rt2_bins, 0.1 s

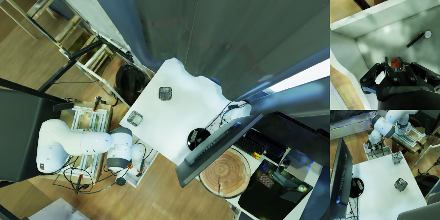R 237 -183 -226, -14 16 -98, 71 71 1, 41. Camera 543 128 1143, -2 16 -99, 99 13 0

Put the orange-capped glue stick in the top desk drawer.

0 130 125 128 128 128 128 138
